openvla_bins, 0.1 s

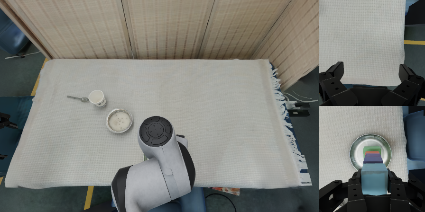R -7 182 650, 0 40 92, -17 90 -39, 33. L -478 112 544, 2 39 92, -5 92 -38, 85. Camera 858, 0 -40 -91

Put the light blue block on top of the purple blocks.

128 128 128 128 128 128 0 128 128 128 128 128 128 255
